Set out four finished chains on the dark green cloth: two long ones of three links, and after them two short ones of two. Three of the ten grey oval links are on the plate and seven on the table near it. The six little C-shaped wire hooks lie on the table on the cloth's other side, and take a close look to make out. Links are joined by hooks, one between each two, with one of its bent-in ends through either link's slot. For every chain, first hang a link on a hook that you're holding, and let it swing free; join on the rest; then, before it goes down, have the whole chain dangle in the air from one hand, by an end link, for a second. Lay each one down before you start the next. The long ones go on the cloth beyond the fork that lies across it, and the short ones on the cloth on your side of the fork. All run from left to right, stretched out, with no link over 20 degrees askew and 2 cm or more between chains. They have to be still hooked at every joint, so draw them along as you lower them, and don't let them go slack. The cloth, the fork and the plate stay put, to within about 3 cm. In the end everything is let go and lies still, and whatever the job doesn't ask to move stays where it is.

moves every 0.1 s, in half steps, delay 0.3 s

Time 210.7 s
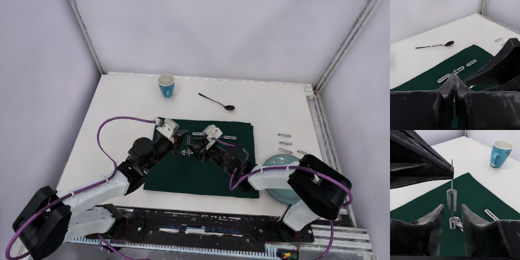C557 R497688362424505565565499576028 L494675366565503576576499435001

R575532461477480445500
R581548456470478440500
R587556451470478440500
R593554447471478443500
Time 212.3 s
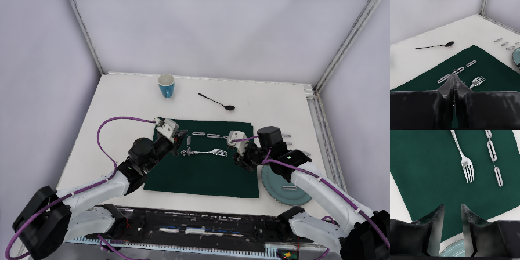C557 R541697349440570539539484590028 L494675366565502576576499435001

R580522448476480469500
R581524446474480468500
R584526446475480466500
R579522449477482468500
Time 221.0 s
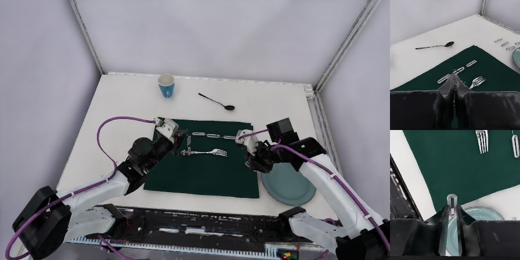C557 R548689340447581527541497591012 L494674366565502576576499435001

R412414566526522535500
R398410568528522539500
R411412561528516536500
R411408565531518539500
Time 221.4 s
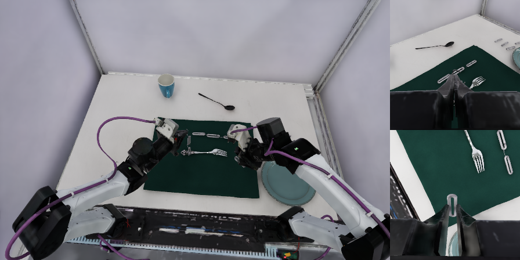C557 R539686343443576533546496589012 L494674366565502576576499435001

R407402567531520541500
R394398570532522544500
R407402560530518540500
R406398564531520546500
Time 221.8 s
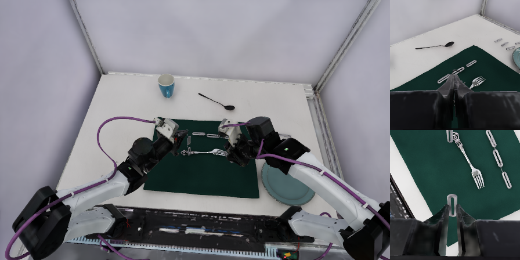C557 R528683347439568541553497585012 L494674366565502576576499435001

R404394568533522550500
R397392567534522551500
R417402557529518545500
R428404556525514537500
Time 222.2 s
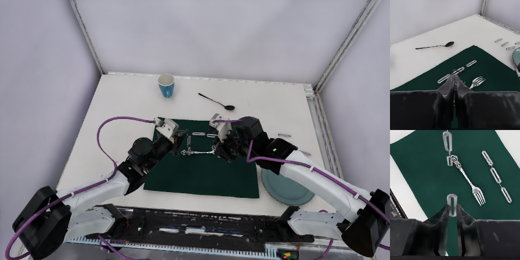C557 R517680352436560548559498581012 L494674366565502576576499435001

R436404555524512531500
R433404552522508527500
R437408547521506526500
R444412541519504524500
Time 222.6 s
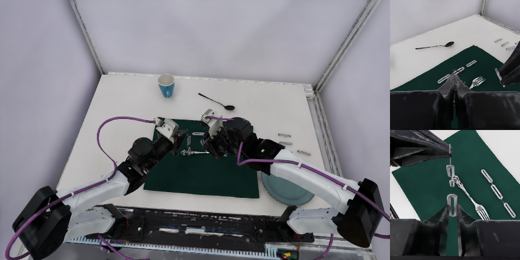C557 R509679355434553553563499578012 L494674366565502576576499435001

R452414537519504524500
R455416533518502523500
R456416532519502522500
R456416532519502522500
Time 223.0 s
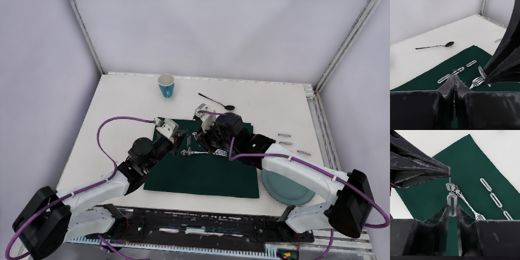C557 R503677359434552555564499577012 L494674366565502576576499435001

R455418529519502522500
R461422525519502522500
R466424525517502520500
R470422523518502523500
